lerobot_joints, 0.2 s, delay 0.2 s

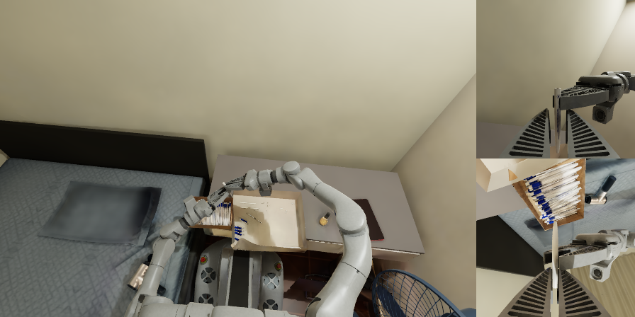R joints 18 -34 -124 -76 -86 7 -47, 589 95 271, 4 87 -49, -97 16 20, 8. L joints 91 27 2 -96 -56 10 -45, 580 99 245, 66 -72 21, -71 -51 48, 27. Camera -45 3 1295, 62 4 -78, 9 -100 1
{"right_j1.pos": 18.1, "right_j2.pos": -33.8, "right_j3.pos": -123.5, "right_j4.pos": -75.5, "right_j5.pos": -86.0, "right_j6.pos": 6.9, "right_j7.pos": -46.6, "right_grip.pos": 7, "left_j1.pos": 90.7, "left_j2.pos": 26.9, "left_j3.pos": 2.1, "left_j4.pos": -95.7, "left_j5.pos": -55.9, "left_j6.pos": 10.0, "left_j7.pos": -45.0, "left_grip.pos": 22}

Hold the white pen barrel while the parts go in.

{"right_j1.pos": 18.1, "right_j2.pos": -33.8, "right_j3.pos": -123.5, "right_j4.pos": -75.5, "right_j5.pos": -86.0, "right_j6.pos": 6.9, "right_j7.pos": -46.6, "right_grip.pos": 3, "left_j1.pos": 90.7, "left_j2.pos": 26.9, "left_j3.pos": 2.1, "left_j4.pos": -95.7, "left_j5.pos": -55.7, "left_j6.pos": 10.5, "left_j7.pos": -44.7, "left_grip.pos": 22}
